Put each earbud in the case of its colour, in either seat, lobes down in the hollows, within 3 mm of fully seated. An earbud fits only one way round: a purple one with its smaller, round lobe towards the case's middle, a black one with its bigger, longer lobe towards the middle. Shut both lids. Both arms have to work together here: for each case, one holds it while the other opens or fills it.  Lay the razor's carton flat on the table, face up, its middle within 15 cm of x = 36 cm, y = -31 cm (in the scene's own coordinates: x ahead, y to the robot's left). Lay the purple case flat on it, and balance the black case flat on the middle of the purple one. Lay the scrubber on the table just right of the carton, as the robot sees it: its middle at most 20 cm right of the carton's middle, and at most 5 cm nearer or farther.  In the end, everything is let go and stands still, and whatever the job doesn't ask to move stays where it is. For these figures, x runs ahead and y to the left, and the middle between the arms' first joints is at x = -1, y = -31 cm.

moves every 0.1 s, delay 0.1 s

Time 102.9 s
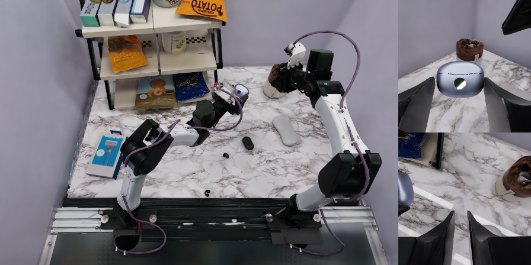C560 R573672404457548576588504548042 L541681400568479570571499430063

R504493495503496502500 L464503490494500502490
R503492494504497502500 L464504490494500502490
R502492493504497503500 L463506488494500503490
R503493493504497504500 L456511485492499504490
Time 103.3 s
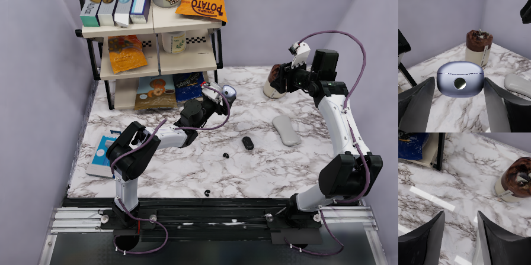C560 R574669404455545577588505548044 L529683399567486573573498432063

R503496494503498503500 L462505487494499503490
R502499494502498504500 L462504487494499502490
R500501494502498505500 L462508485493499503490
R501501494502498506500 L456514483491499504490
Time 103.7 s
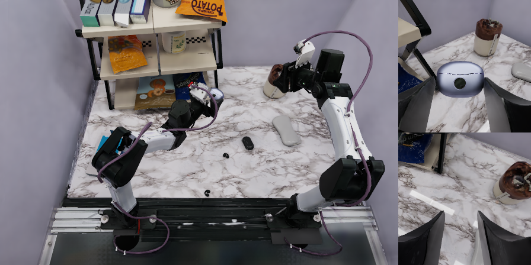C560 R576667402454542578587505549044 L517685397565492576576498435063

R501500495502498505500 L463512486493499503490
R500497495503498505500 L464511486493499503490
R499497494503498506500 L464514484493499503490
R500498493503499506500 L458519481491499504490
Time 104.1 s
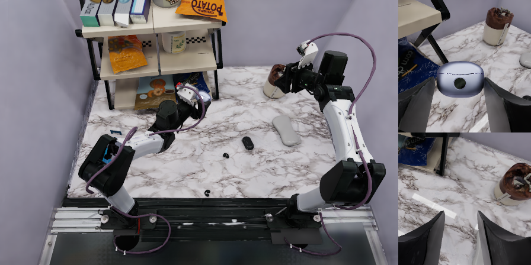C560 R576665401453538579587506549044 L505687396562499578578497438063

R500499494502499506500 L465515483493499503490
R500498494502499506500 L465514483493499503490
R499498494502498506500 L466517482492500503490
R500499493502499507500 L459522480491499504490
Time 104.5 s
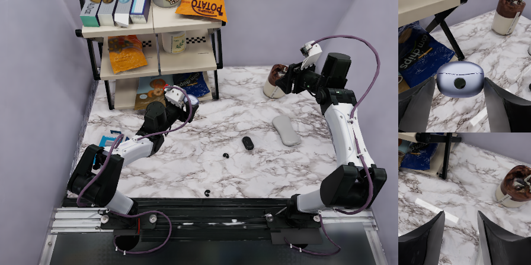C560 R577663400452535581587509548044 L493689393559505581581496441063

R499499494502499506500 L466519483492499504490
R499499494502499506500 L467519481493499504490
R499498494503498506500 L468521480493500504490
R500499494503498506500 L461525478492499505490
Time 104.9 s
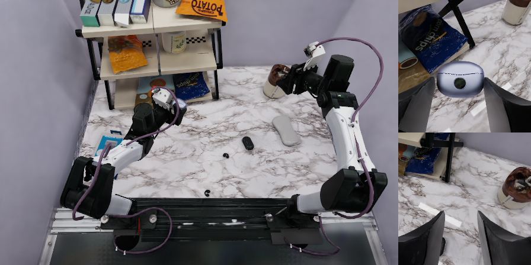C560 R577662398451530582587511548044 L481692391555512583583494445063

R500500494502499505500 L468522481493499504490
R500499494502499505500 L470521480493499504490
R499498494502499506500 L470523478493500504490
R500499493502498506500 L462527476492499505490
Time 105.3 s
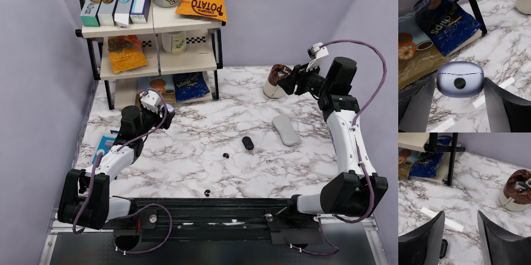C560 R577660397450526583587513548044 L470695388551518584586494450063

R500500494502498506500 L469524479493499504490
R500500494502498506500 L472524478493500504490
R499500494502499506500 L473525477492501504490
R499499493502499506500 L466528475491499504490
